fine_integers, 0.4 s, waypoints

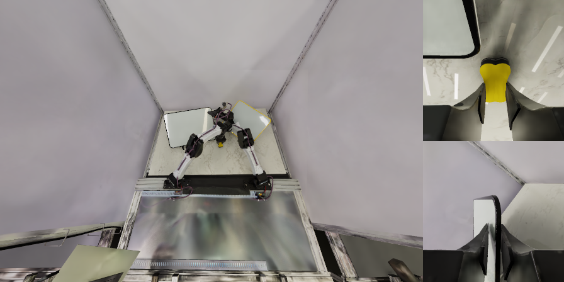R 592 60 159, 48 83 27, 59 -9 -80, 15. L 351 -33 26, 22 9 -97, 27 -96 -3, 27. Camera -165 16 949, 50 2 -86, 1 -100 -2
59175,5962,15898,-13615,-422,-9454,1476,35081,-3254,2582,-30348,-4161,-3546,2710

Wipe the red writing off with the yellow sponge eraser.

59172,5956,15893,-13571,-494,-9555,852,35145,-3340,3200,-30434,-4137,-3659,0
